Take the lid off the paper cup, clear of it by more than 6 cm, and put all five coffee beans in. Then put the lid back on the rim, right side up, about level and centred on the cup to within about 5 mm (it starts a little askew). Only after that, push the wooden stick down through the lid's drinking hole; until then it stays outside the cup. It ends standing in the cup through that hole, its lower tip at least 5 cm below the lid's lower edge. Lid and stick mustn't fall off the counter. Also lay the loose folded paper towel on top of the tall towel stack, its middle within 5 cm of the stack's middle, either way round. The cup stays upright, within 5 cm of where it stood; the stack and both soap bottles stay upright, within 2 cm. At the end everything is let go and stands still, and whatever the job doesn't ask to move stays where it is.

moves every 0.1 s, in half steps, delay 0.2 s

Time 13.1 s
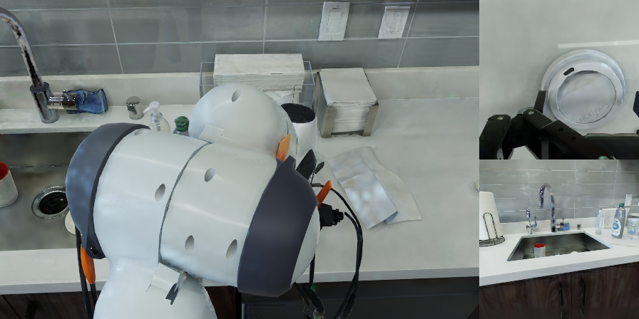C546 R524710402499600500400499502088e490577312

R603470557498528497462
R614490565496532498472
R605516566496530498469
R592536565496526501478
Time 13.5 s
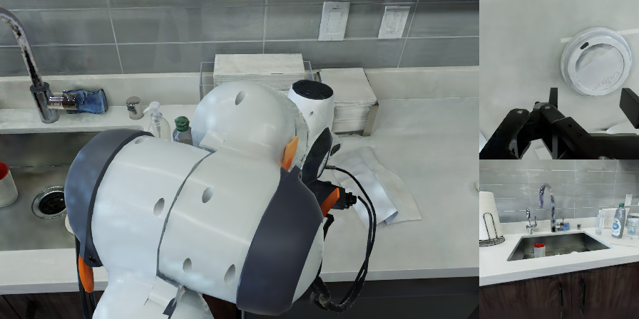C546 R534701407500600502401499514057e491577313

R567560551494518499488
R548574537496510501500
R534572528
R527562525
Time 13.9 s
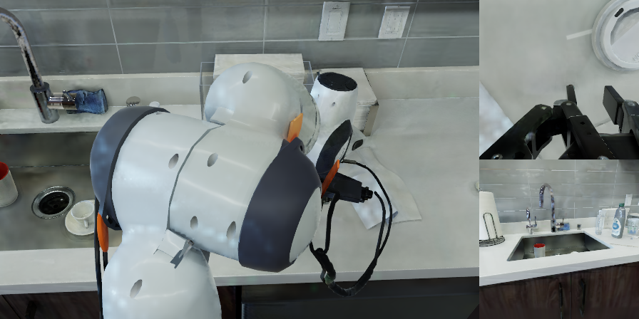C546 R543706413499600500403499525036e492580323

R525546522
R522534521
R521526519
R520524518
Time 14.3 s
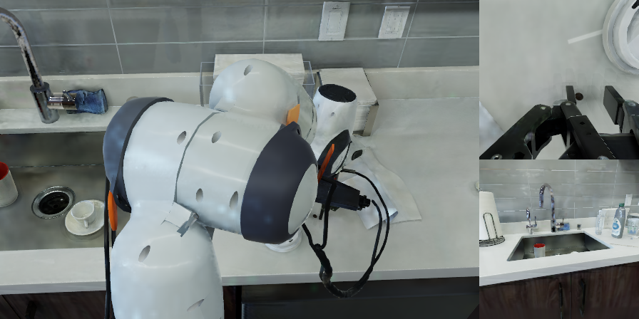C546 R544713413499600498404500526036e492582330

R520518518
R520516518
R520514518
R520512518
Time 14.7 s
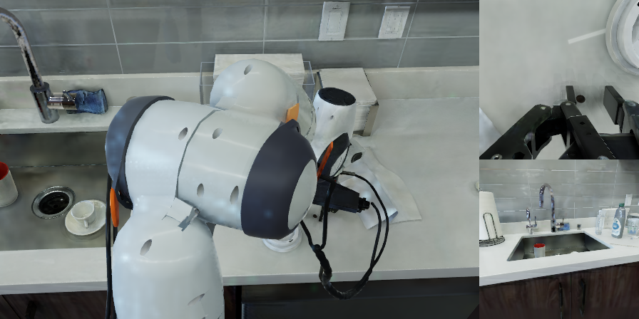C546 R544714413499600498404500526036e492583331

R520512518
R520512518
R518512515
R511508509
R505504507
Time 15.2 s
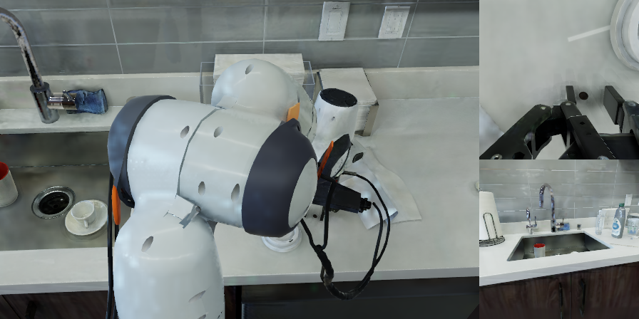C546 R546715415499600500403499525036e493583332

hold
hold
hold
hold
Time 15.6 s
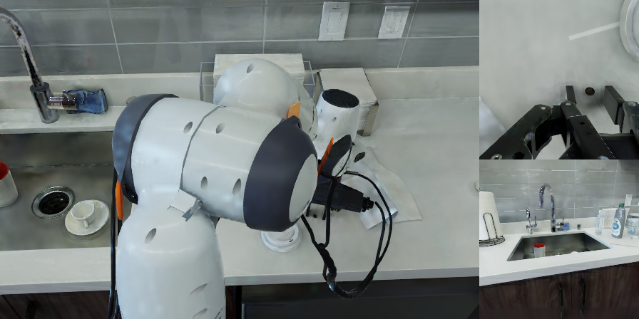C546 R547716416500600500403500525036e493584334

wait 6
R498502497500500500491
R498504497500500500491
R498506497500500500466
R498508497500500500473
R498508497500500500476
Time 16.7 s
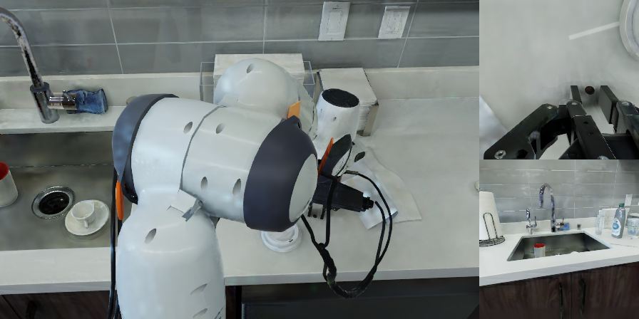C546 R547716416500600500403500525024e493584334

R497508495500500500485
R497508495500500500491
R497508495500500500491
R497508495500500500491
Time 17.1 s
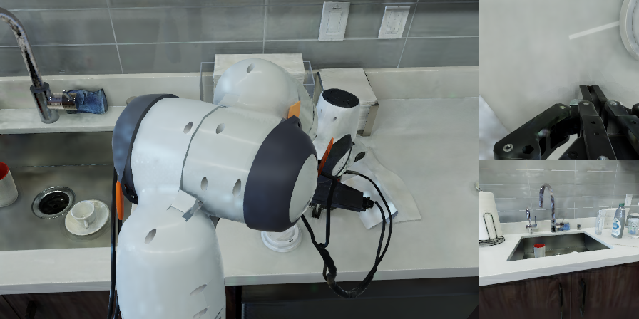C546 R547716416500600500403500525008e493584334

R497508495
R497508495
R497508495
R497508495
R497508495
R497508495
R497508495
R497508495
R497488495
R497468495
R490426502
R481384508
R452356529
R427346549496498498491
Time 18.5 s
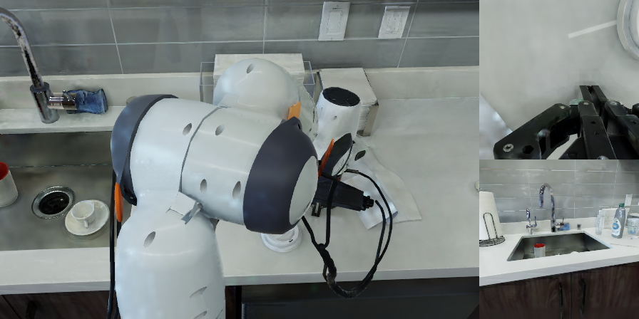C546 R546711417499600501403499524008e492583331

R404352565
R396364571495498496491
R396380575494498495491
R400390577493500493491
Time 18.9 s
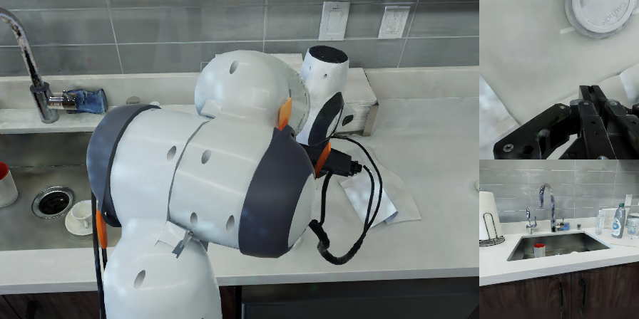C546 R532691426497600503402496522008e490579324

R407410577493500493491
R412428576491502491491
R431474568491502491491
R445512561491502491491
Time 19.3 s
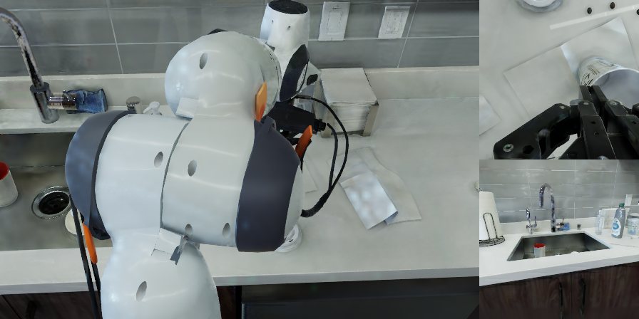C546 R514677437496600504402496519008e487579324

R471554542491504491491
R491580529493504493491
R505582521495506493491
R509576516497506495491
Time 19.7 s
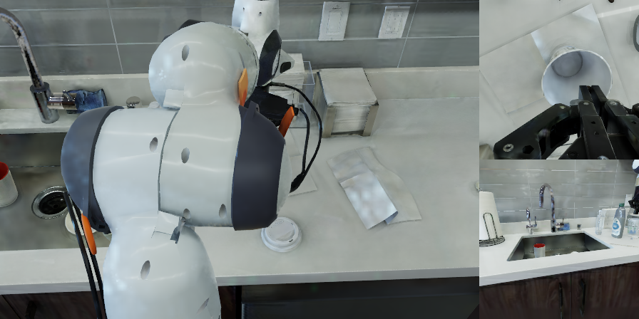C546 R505682444498600501402497518008e485581330

R504556509498506497491
R502540506500506497491
R501522504
R500514503
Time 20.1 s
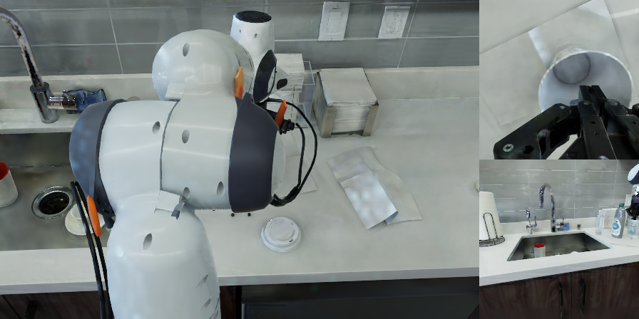C546 R506693445499600500402499518008e484584335

R500506503499504498514
R500502503499504498508
R500498503499504498508
R500496503
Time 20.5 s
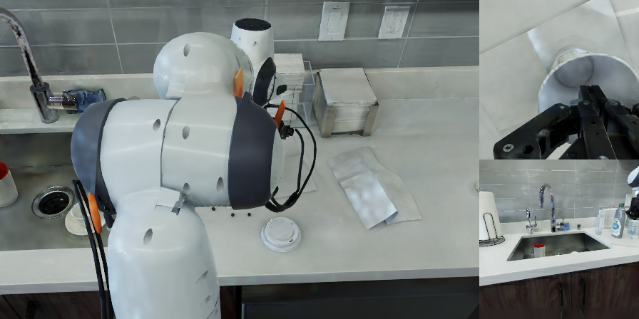C546 R507696445499600500402500519017e484584336

R498496504
R498496504
R498496504
R501496504
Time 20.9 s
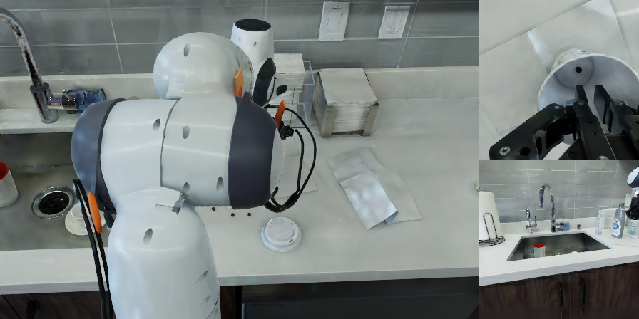C546 R507696445499600500402500519016e484584337

R501496504
R502496503
R502496503
R504498502
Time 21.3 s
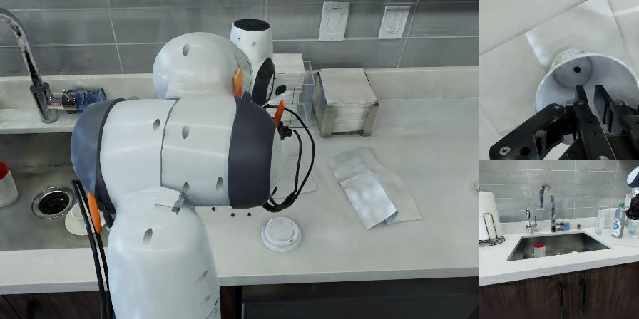C546 R506695445499600500402499520016e484584337

R504498499
R504500499
R503500498
R503502498
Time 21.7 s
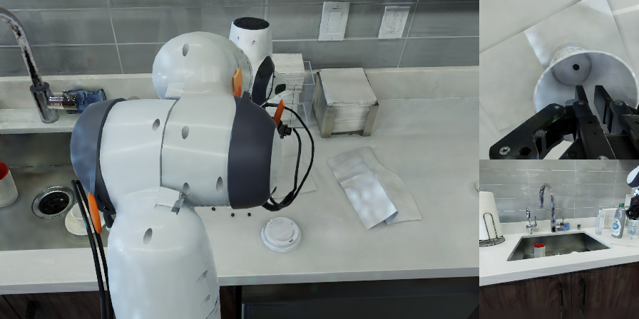C546 R506695446500600500402500520016e484584337

R505500497
R503500498
hold
hold
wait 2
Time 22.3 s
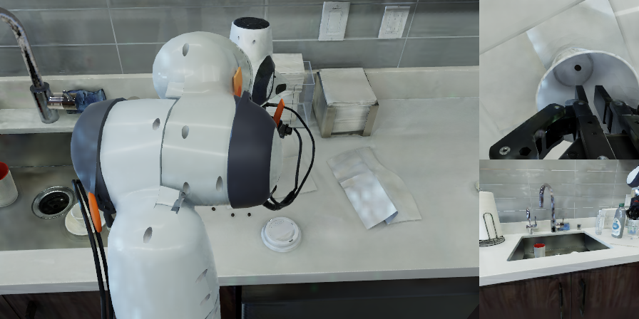C546 R506695446500600499402500520016e484585337

R500482500
R502462499
R500426500
R499394496
R497388478503488500500
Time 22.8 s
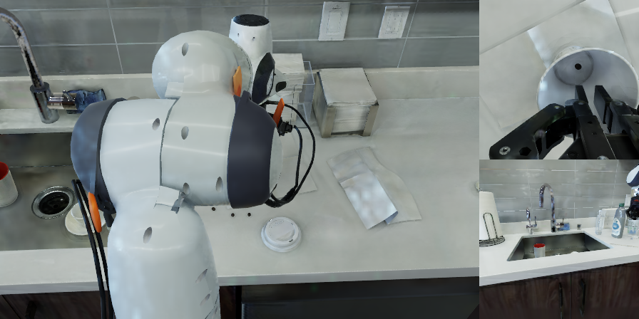C546 R507692446501600499402501520016e484584336

R496396459504476502500
R497434429502450503508
R495466406502426503508
R495496384500410503511
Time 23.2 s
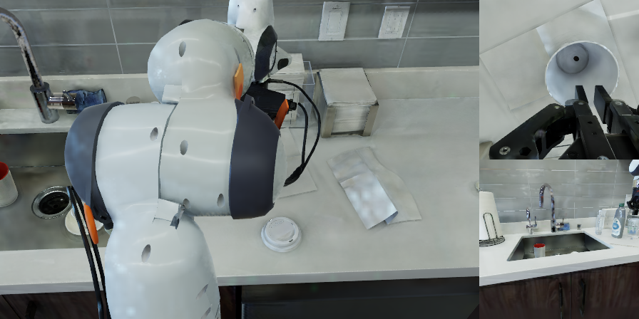C546 R507677444501600499401501512019e485581329

R494512370501404504505
R494524373502400503509
R492530381506398505505
R491554404508422504506
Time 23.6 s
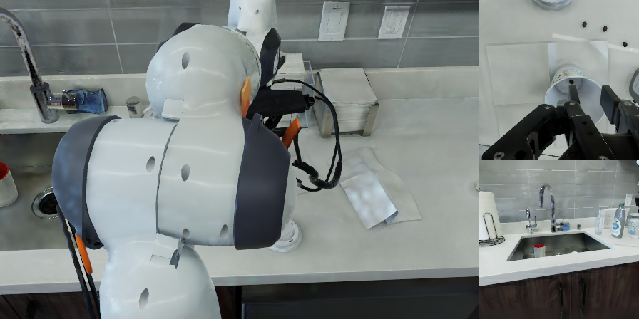C546 R508676429501600496405500468030e486578319

R489576422508448504500
R489600449510470503500
R490612468508482501500
R492618481508488501500
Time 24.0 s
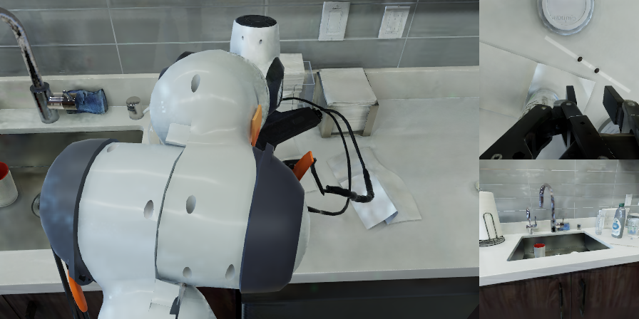C546 R508685418501600496419499442036e487576311

R493618490507492503500
R495610496507494503500
R493600500505494504500
R492580503506496505500
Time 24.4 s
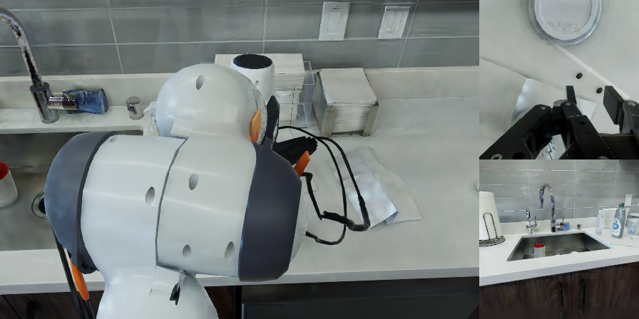C546 R508702416502600497421500439036e487577315

R491562504506496505500
R492542503507498507500
R491528501507498507500
R490520500509498506500
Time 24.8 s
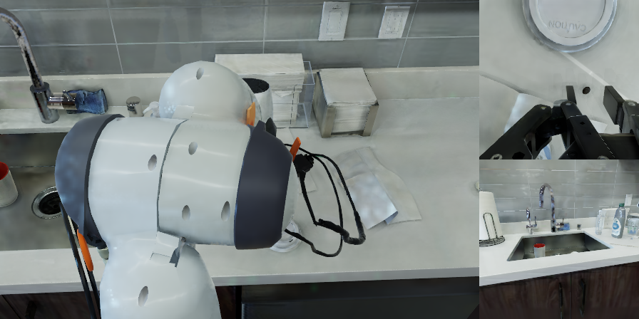C546 R508712416503600496421500438036e486579323

R492516499508498504500
R490512497508498504500
R490510497506498505500
R490508497506498505500
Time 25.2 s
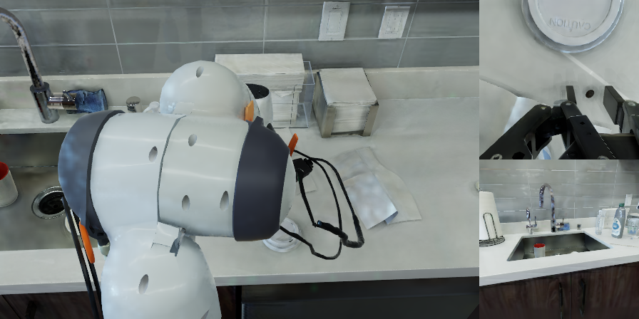C546 R508714416503600497421500438036e486580325

R492506499506498505500
R492504499507498507500
R492504499507498507500
R493504497506498505500
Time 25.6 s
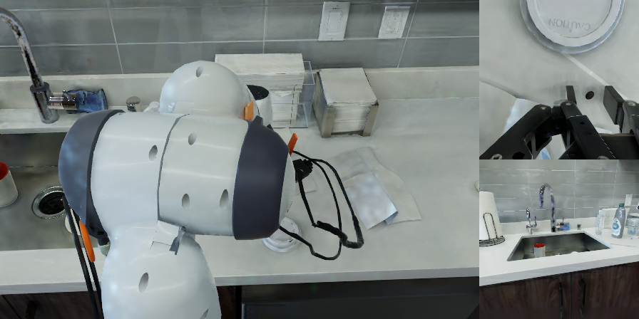C546 R508715416502600497421500438036e486580325

R497502495
R497498495
R498496497
R498496497
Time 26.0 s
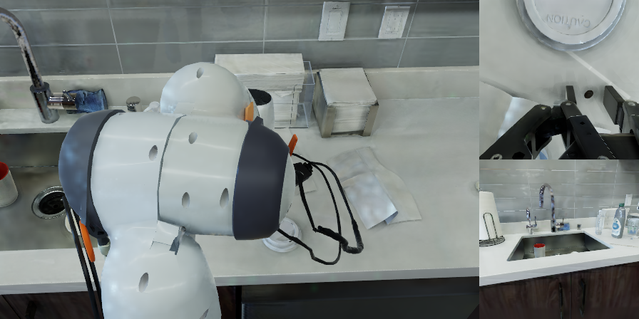C546 R507716416500600499422500438036e486580325

R499496498
R499496498
R500496500
hold
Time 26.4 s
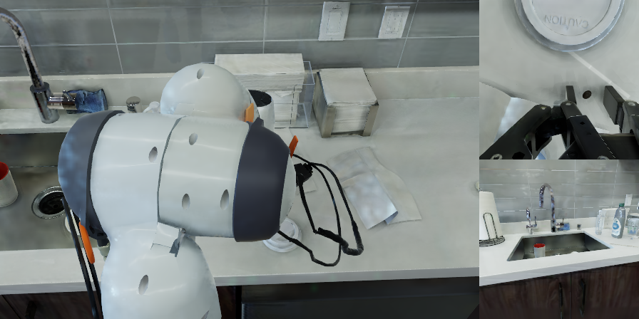C546 R507716416500600500422500437036e486579324

hold
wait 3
R502502499499500498491
R502504499499500498491
R502506499499500498466
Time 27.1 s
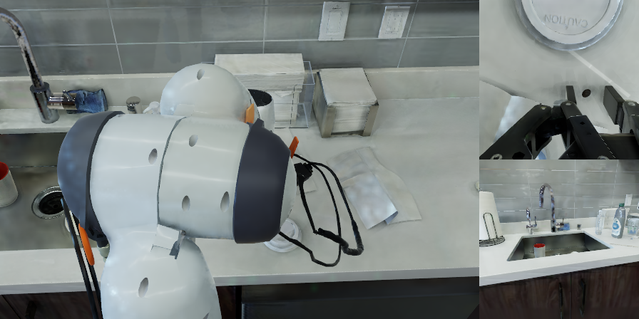C546 R507715416500600500422500437033e486579324

R502506499499500498474
R503504500499500498476
R501504502499500498486
R502504503500500500492
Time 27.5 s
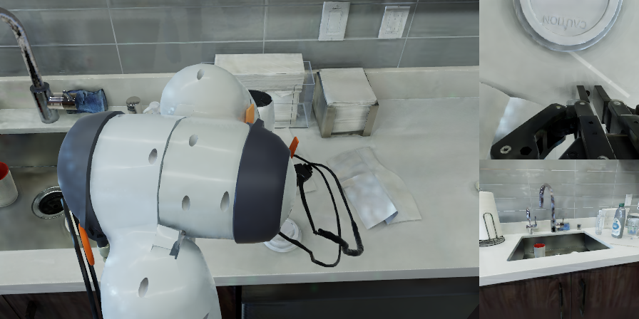C546 R507716416500600500422500437007e486579324

R502504503500500500492
R502504503500500500492
R502504503
R501504502
R500504503
R501502502
R500502503
R500502503
R500502503
R501502502
R501484502
R501464502
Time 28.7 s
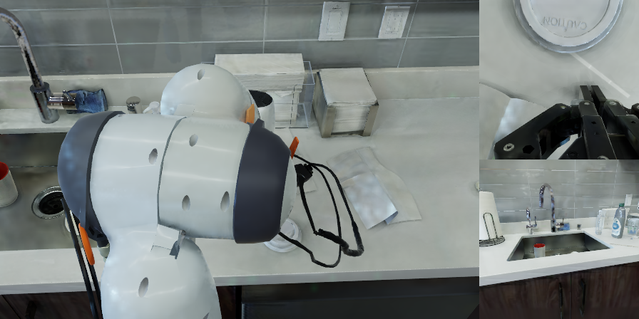C546 R507715416500600500422500437007e486579322

R501418502
R500374500
R499334496
R502312489
R503320498499506496492
R503338508499510496492
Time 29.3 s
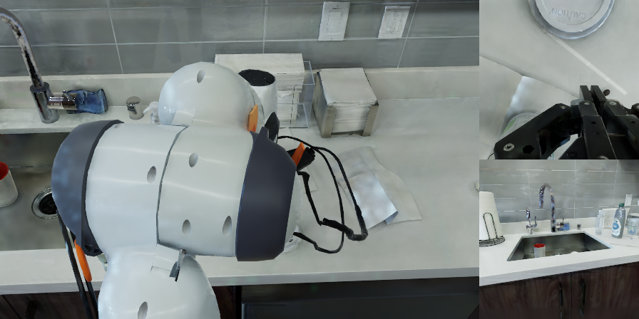C546 R507699418498600501423499436007e487577316

R502380548497530495492
R502416584494546495492
R503450613492556496492
R500472629490560497492
